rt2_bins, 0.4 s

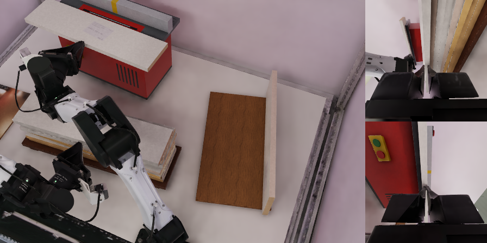R 410 117 244, 97 22 0, 0 0 100, 0. L 140 -3 150, 96 -23 -14, -14 1 -99, 4. Camera -309 -439 1073, 55 18 -82, 31 -95 0

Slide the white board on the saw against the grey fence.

0 159 121 128 128 127 151 255 128 128 128 128 128 128 241
